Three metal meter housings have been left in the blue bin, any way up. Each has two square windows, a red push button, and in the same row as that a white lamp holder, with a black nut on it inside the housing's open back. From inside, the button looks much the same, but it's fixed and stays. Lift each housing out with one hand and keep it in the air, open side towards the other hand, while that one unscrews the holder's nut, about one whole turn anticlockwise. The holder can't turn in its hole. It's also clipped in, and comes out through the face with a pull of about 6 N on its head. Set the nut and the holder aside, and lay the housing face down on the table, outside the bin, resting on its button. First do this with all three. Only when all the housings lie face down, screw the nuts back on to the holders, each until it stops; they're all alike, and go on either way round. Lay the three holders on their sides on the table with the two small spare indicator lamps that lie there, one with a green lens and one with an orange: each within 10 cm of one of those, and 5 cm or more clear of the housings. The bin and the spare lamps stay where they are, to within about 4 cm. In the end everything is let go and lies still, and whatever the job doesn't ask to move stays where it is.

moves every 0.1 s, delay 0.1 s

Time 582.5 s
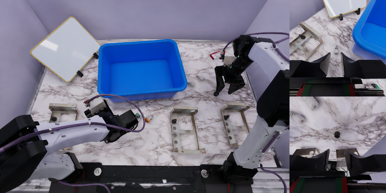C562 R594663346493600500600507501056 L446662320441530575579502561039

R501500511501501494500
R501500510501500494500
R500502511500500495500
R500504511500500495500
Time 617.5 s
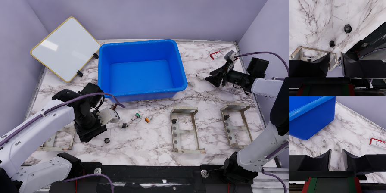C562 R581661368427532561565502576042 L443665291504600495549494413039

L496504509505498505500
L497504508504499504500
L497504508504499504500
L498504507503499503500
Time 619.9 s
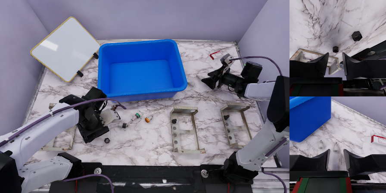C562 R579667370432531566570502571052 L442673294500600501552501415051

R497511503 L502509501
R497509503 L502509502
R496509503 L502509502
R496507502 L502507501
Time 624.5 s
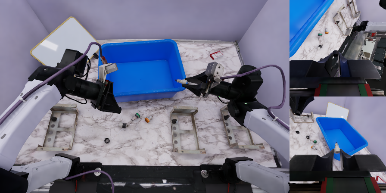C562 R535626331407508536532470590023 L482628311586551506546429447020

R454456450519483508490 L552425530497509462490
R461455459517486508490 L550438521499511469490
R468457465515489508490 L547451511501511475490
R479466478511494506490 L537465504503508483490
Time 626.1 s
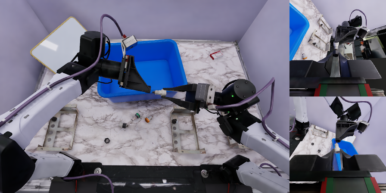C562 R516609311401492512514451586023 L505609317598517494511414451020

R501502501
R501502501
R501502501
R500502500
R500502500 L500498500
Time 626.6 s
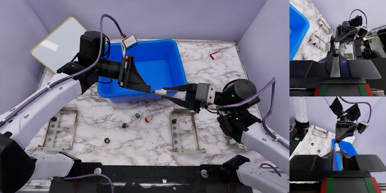C562 R516609311401492512514451586023 L505609317598517494511414450020

R500502500
hold
hold
L500498500
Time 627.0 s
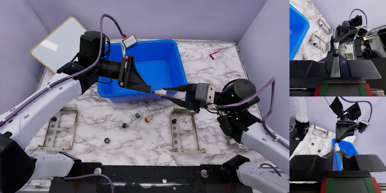C562 R516609311401492512514451586023 L505609317598516494511414450020

L500498500
L499499498500498498490
L499500496501495496490
L499502494501492494490
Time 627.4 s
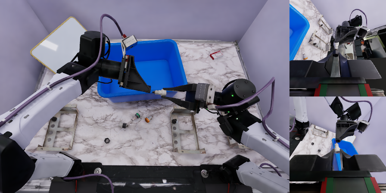C562 R516609311401492512514451586023 L505609317599515494510414449020

L499504493500490493490
L500501498500491494490
L502498502501494496490
L502497505501496498490
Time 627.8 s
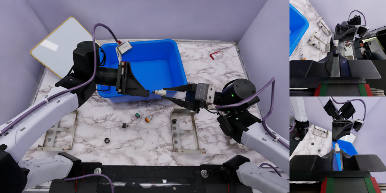C562 R516609311401492512514451586023 L504610314599510500509414449020

L502500504500497499490
L502502503499497499490
L501502502498497499490
L501503501498498500490
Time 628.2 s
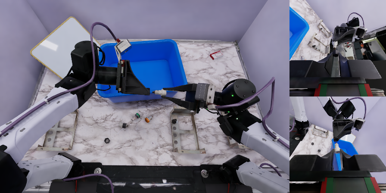C562 R516609311401492512514451586023 L504609315600509502509415448020

L500504500
hold
hold
hold
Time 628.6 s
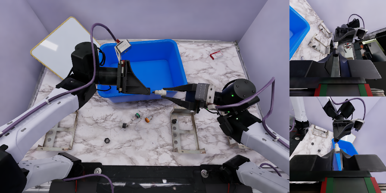C562 R516609311401492512514451586023 L504609316600509503510414450020

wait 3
L501501499
L502502499
L502502499
L502502500
hold
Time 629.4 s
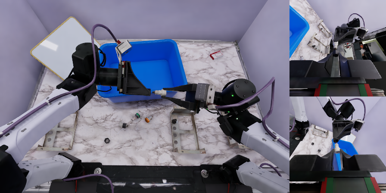C562 R516609311401492512514451586023 L505610315600509503509414450020

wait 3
L502501501
L505501501
L507501501
L507501502
L505501503
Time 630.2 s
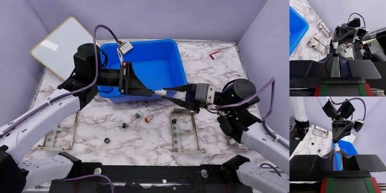C562 R516609311401492512514451586023 L506610314600510502509414450020

L503501504
L502501505
L502502504
L502502504
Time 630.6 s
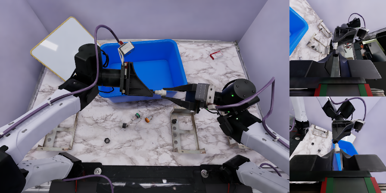C562 R516609311401492512514451586023 L507610314600510503510414450020

L501502504
L501501503
hold
L500498500
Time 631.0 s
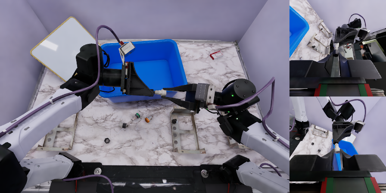C562 R516609311401492512514451586023 L507611315599510503510414450020

L500498500
L500498500
L500498500
L500498500
hold
L500498500
L500498500
hold
L503498500
L506498500
L507498501
L506498501
L503498503
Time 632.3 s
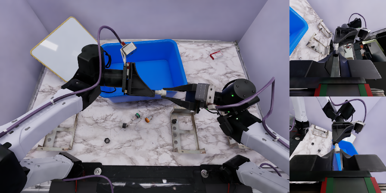C562 R516609311401492512514451586023 L508611315599510503510414450020

L502498502
L502498502
L502497502
L502498502
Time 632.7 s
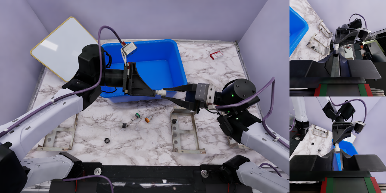C562 R516609311401492512514451586023 L509611315599510503510414450020

L501498501
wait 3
L501499500
L502500500
L503500500
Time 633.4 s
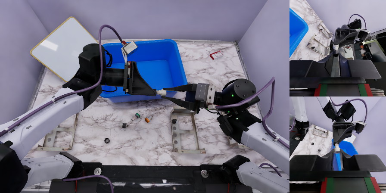C562 R516609311401492512514451586023 L509610315599510503510414450020

L504500500
R500500500512502501490 L503500500489499499490
R500499500525503501490 L502500499477499499490
R500497499543505502490 L502501499462497499490
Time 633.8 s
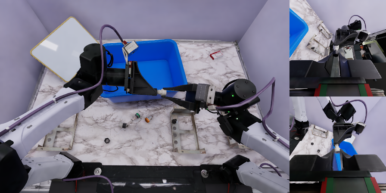C562 R516608311401491512515445582023 L510609316600509504510411455020

R500498498555506503490 L501504498451497499490
R500499497561508504490 L500506497446497499490
R500500496563508504490 L499508497444497499490
R498505495560508503490 L499512495445497499490
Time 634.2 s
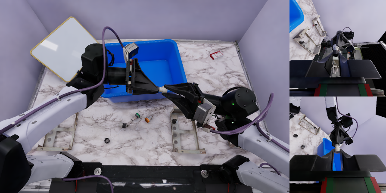C562 R516608311402484510518412543023 L510609317599510505510401496020

R498507495557507503490 L499513494446498499490
R498509495548506502490 L500513492452499499490
R498510495541504501490 L500512491458500499490
R500508494532504501490 L500510490467501499490
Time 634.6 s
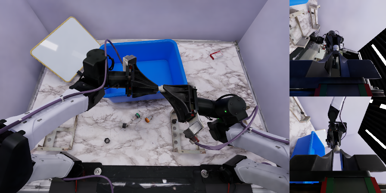C562 R515610312402480506520402495023 L510610318599511505508409540020

R500508494525503500490 L501510489474502499490
R500510494501500498490 L501511489496503501490
R499514494479497496490 L501512489517505502490
R499516494456495495490 L502512490540507503490
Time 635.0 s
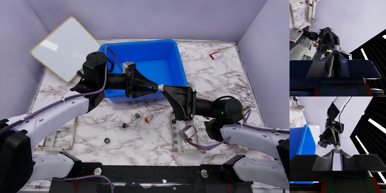C562 R515611312402479505520404480023 L510610318599510505507413549020

R499517494440494495490 L502511491556508504490
R499514496432495496490 L502508492564509505490
R498513499429495496490 L500508495566508505490
R496512501428495496490 L499508497567506505490
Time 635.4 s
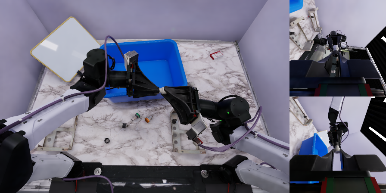C562 R516609310402483509519406528023 L511609316600509503509400496020

R496511500428494496490 L498508497567506505490
R497509500429494496490 L498506496568506504490
R498507499430494497490 L499504495569506504490
R499506498430494497490 L500504494569506504490
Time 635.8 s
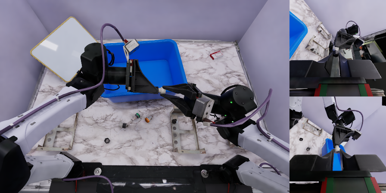C562 R515608312401490512516439577023 L511609317600507504508422438020

R499505496431494498490 L500503493569506505490
R499505497431493497490 L500503494568506505490
R499505497431494497490 L500504494569506505490
R499507496430493497490 L500505494568506505490
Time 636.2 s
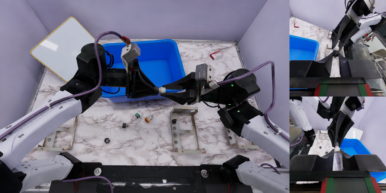C562 R515606314401496511511491599023 L511607316600506503504476403020

R499508496429494497490 L500506493569506504490
R499510495428493496490 L499509492568507504490
R499511494427493496490 L499510492569507504490
R499510494427493496490 L499509492570507504490
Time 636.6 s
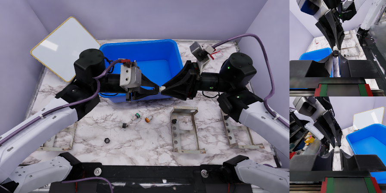C562 R515606316400501506505548587023 L512607314600506501499538407020

R500508494427493496490 L499508492570507504490
R500506494428493496490 L499506492571507503490
R500503495429493496490 L499504493572507502490
R500500495433493497490 L499504494571507502490
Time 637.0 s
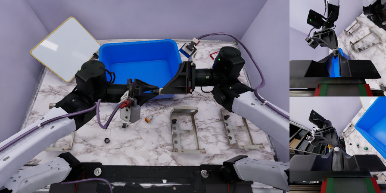C562 R515610317400503499502591541023 L512610312600508498492584447020

R500498496436493498490 L499503495569506501490
R500499496444494498490 L498504496561505501490
R501503495450494498490 L498507496552504501490
R501507493456495497490 L499510495541504502490
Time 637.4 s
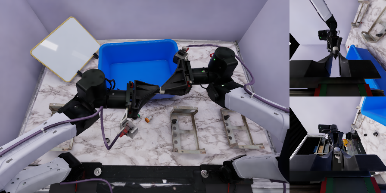C562 R514609318400499492500600496023 L512609312600507498493600502021

R501510494461496496490 L499512495533503503490
R501509494470497496490 L499512496522503503490
R500509495477498496490 L499512496514502502490
R500510495482499496490 L499513496508501502490
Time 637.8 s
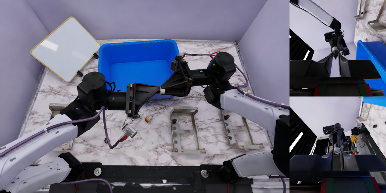C562 R514609318401497490499597476023 L512608311600507498493596526021

R500512495485499496490 L498515496505501502490
R500513495486499496490 L498516496503501503490
R500513495486499496490 L498516496502501503490
R500511496488499497490 L498514497
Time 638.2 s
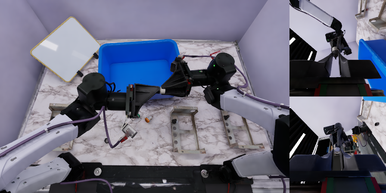C562 R515610317401497490500596471023 L512609311600508497493595530021

R500507498491499497490 L498510499
R499504499494500498490 L499507500
R499502500497500499490 L499505501
L499504500
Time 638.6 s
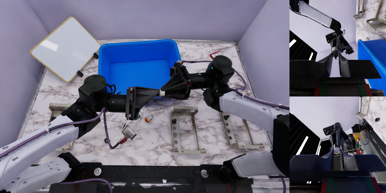C562 R514612317401498489503593463023 L512611310600509497492595532021

L499503500
L500503500
L500503499
L500502500
L500502500
L500502500
L500502500
L500502500
L500502500
L500502500
R500499500501500500529 L500502499
R500499500501500500529
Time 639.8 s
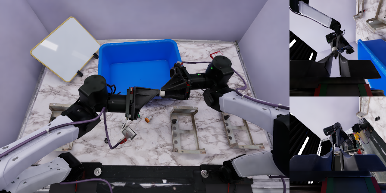C562 R514612317401499489503592462023 L512611310600509497492595532021

R500499500501500500527
L500496501
L500492501503500497490
R500498499 L500491501503500497490
